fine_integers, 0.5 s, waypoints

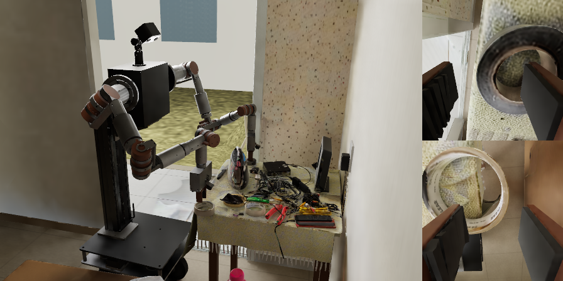R 405 -328 85, -1 -1 -100, -1 -100 1, 35. L 463 316 36, 0 -1 -100, 26 -97 1, 44. Camera 933 -1683 876, -32 88 -34, 94 34 0
40534,-32767,8536,31329,-200,-85,3509,46286,31610,3574,31081,4059,33,4425

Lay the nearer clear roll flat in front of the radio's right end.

40545,-32764,8543,31332,-199,-82,3529,46334,31576,2339,31090,4082,55,4295
